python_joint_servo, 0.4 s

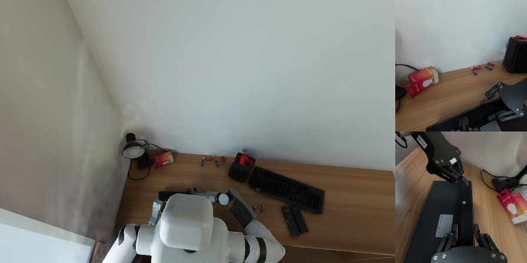R joints 4 35 -41 -105 -10 -5 43, 291 62 64, 12 88 -46, 90 10 42, 31. L joints 61 27 11 -130 -6 -3 7, 260 146 102, 88 -29 -37, -31 -95 0, 0. Camera -89 -8 1362, 54 2 -84, 9 -100 3
right.servo_j([0.062, 0.616, -0.716, -1.825, -0.170, -0.092, 0.744])
right.gripper.move(0.031)
left.servo_j([1.071, 0.468, 0.195, -2.272, -0.099, -0.061, 0.129])
left.gripper.move(0.000)

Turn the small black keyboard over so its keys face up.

right.servo_j([-0.008, 0.654, -0.707, -1.904, -0.328, -0.169, 0.567])
right.gripper.move(0.000)
